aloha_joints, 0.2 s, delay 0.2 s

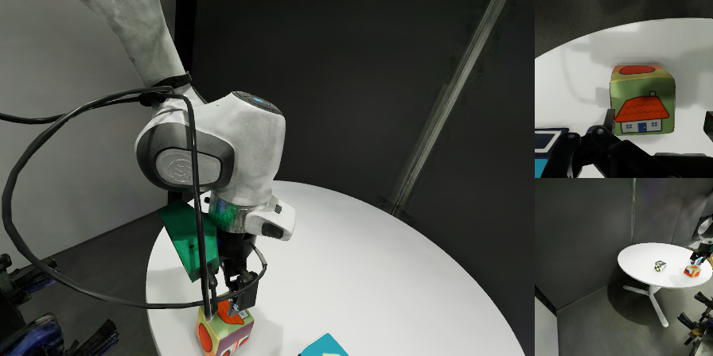R joints -15 20 -19 -136 14 154 -21, 408 -290 121, -1 0 -100, 40 92 0, 84. Camera 126 -474 524, 80 42 -43, 54 -82 20
[-0.256, 0.344, -0.333, -2.382, 0.248, 2.685, -0.373, 1.00]

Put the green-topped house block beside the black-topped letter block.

[-0.272, 0.349, -0.319, -2.377, 0.268, 2.700, -0.398, 1.00]
